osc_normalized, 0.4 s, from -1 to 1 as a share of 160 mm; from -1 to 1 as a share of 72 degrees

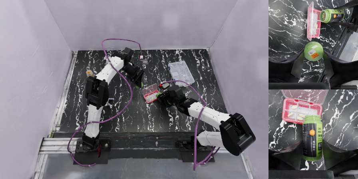R 269 -138 58, 61 36 -71, 56 -82 6, 49. L 355 29 125, -16 -66 -73, -71 -44 55, 48. Camera -162 48 952, 50 1 -87, -1 -100 -2

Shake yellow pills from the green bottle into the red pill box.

[-0.019, 0.124, 0.034, 0.301, 0.182, -0.359, 0.84, 0.000, 0.000, 0.000, 0.000, 0.000, 0.000, 0.91]
